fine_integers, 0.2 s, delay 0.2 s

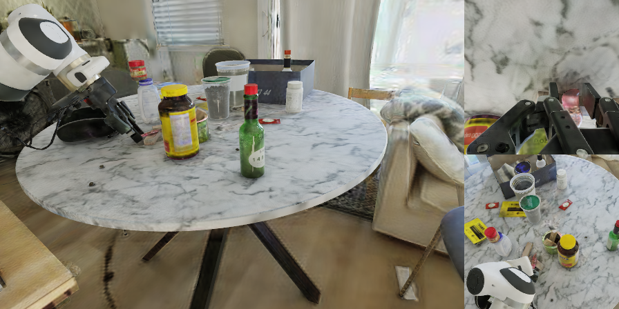R 455 -39 18, 37 -34 -87, 68 73 0, 33. Camera 85 -659 280, 70 56 -44, 61 -79 -5
45452,-3926,1841,9638,24636,-2552,3252

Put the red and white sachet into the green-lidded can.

45546,-4029,1867,9490,24686,-2579,3242
